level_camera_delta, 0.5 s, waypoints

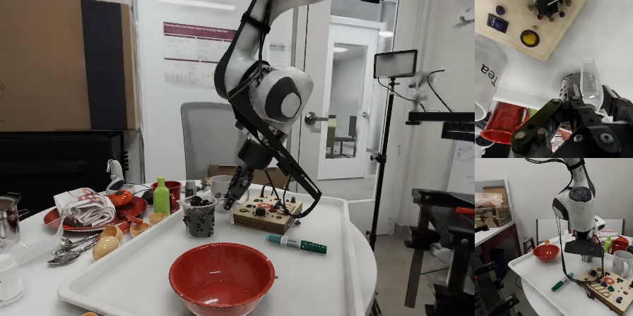R -23 224 607, -47 88 -1, 3 1 -100, 27. Camera 306, 0 18 98, 100 -2 0

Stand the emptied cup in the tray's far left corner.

R500390510500500498473
